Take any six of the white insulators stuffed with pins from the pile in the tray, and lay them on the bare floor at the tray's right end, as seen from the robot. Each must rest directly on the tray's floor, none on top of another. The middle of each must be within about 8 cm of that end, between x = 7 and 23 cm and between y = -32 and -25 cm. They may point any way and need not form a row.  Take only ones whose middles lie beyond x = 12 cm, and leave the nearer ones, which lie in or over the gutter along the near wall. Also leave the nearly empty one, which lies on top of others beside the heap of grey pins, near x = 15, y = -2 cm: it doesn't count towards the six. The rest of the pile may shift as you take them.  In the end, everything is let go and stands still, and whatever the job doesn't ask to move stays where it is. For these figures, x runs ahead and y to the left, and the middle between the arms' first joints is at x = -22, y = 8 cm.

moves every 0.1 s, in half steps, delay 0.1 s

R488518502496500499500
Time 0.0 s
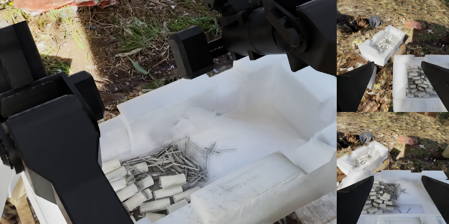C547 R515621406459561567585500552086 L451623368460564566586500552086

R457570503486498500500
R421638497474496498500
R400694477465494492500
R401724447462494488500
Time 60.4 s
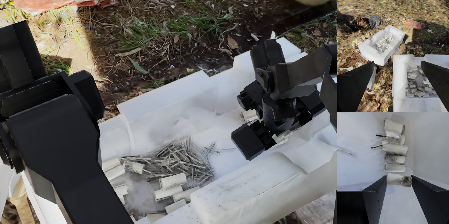C547 R558701425519593532583467545039 L451623368460564566585500552086

hold
hold
hold
hold
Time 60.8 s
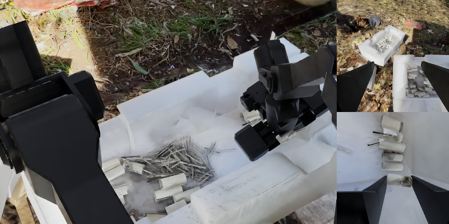C547 R559701425520593532583467545039 L451623368460564566585500552086

R500510500
R500520500
R500526498
R502522500
R502518500
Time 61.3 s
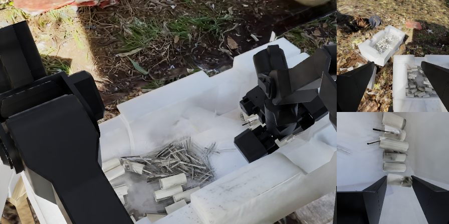C547 R559704425520593532583466545039 L451623368460564566585500552086

R500514498
R500512498
R500508498500500500514
R500504500500500500512
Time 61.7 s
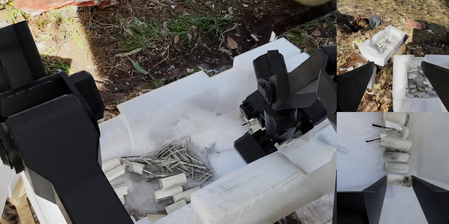C547 R560707425520593532583466545040 L451623368460564566585500552086

R500502500500500500508
hold
hold
hold
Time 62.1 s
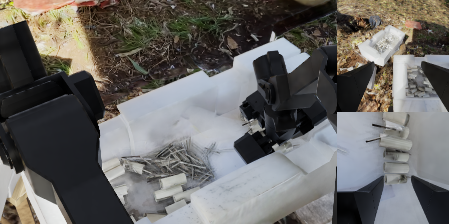C547 R560707425520592533583466545049 L451623368460564566585500552086

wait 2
R499488496
R499476494
R499476496
R499474496500500500510
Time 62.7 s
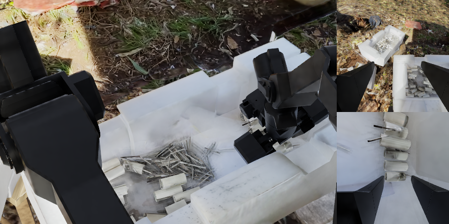C547 R559705424520593532583466545049 L451623368460564566585500552086

R495472495500500502510
R496478497500500500505
R500490500
hold
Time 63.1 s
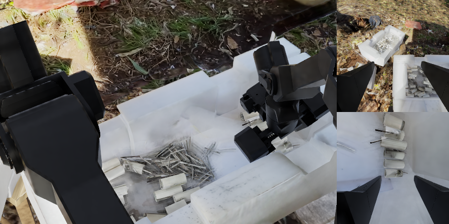C547 R559700424520593532583467546059 L451623368460564566585500552086

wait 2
R479484505500498510500
R433448511501492529500
R401414512501488543500
R412420504500488538500
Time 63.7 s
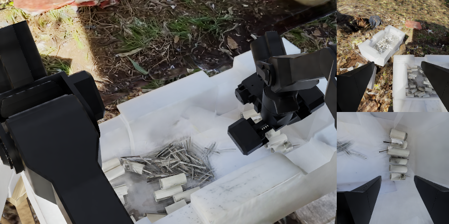C547 R551694425508594533584476548059 L451623368460564566585500552086

R458462499499494518500
R492494499
hold
hold
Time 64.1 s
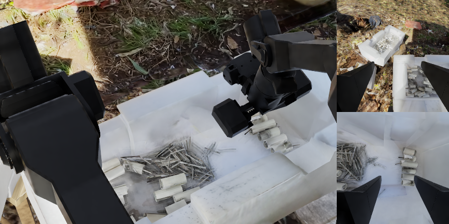C547 R543686425495594533585487551059 L451623368460564566585500552086

hold
hold
hold
hold
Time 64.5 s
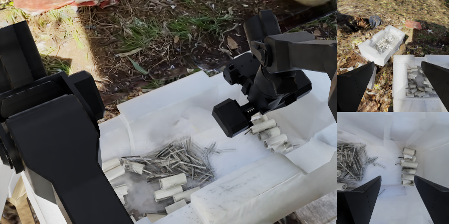C547 R543686425495594533585487551059 L451623368460564566585500552086

hold
hold
hold
hold
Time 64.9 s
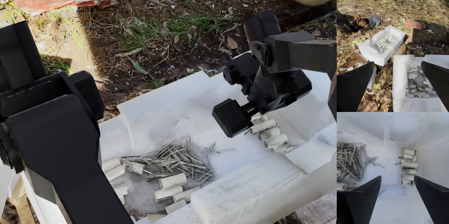C547 R543686425495594533585487551059 L451623368460564566585500552086

hold
hold
hold
hold
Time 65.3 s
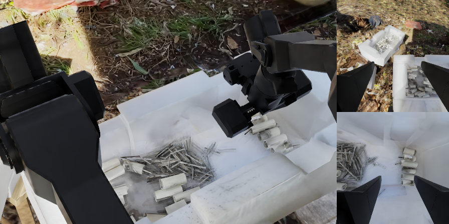C547 R543686425495594533585487551059 L451623368460564566585500552086

done
